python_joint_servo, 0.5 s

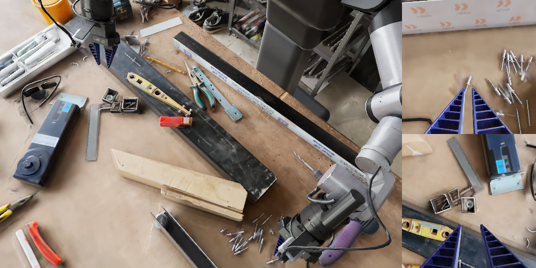R joints -77 -55 41 -54 -81 79 -102, 579 -277 135, 37 24 -90, 44 -90 -6, 34. L joints -45 62 -24 -53 73 52 102, 567 487 37, 60 -2 -80, -4 -100 -1, 14. Camera 788 435 959, -30 -34 -89, -75 66 -1
right.servo_j([-1.337, -0.951, 0.720, -0.944, -1.416, 1.372, -1.777])
right.gripper.move(0.034)
left.servo_j([-0.794, 1.089, -0.414, -0.920, 1.279, 0.911, 1.782])
left.gripper.move(0.014)

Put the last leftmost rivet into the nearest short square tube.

right.gripper.move(0.033)
left.servo_j([-0.823, 1.015, -0.406, -0.772, 1.320, 0.857, 1.922])
left.gripper.move(0.000)
